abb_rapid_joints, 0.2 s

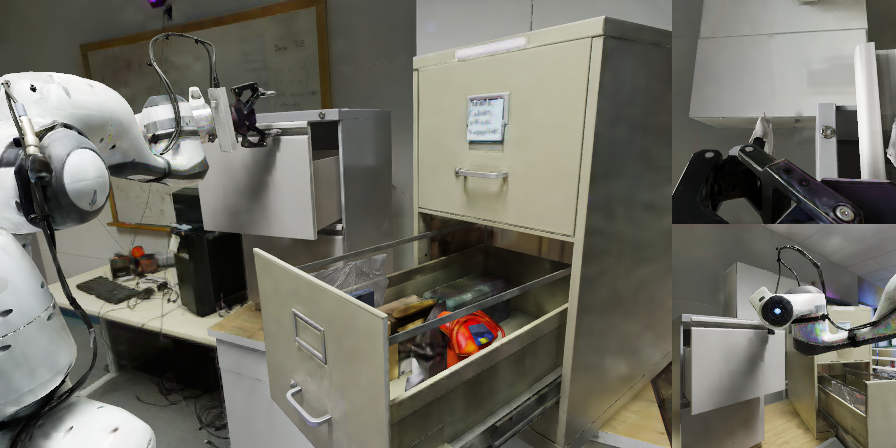R joints 10 -10 15 -103 -97 126 13, 641 142 678, 88 -46 11, 14 3 -99, 80. Camera -176 -545 642, 81 53 -24, 53 -84 -5
MoveAbsJ [10.4,-10.4,15.4,-102.6,-97.4,126.0,13.2], vmax, fine, tool0;
g_MoveTo 80.0;

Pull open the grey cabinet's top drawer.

MoveAbsJ [10.8,-18.2,15.8,-107.4,-97.2,125.0,14.3], vmax, fine, tool0;
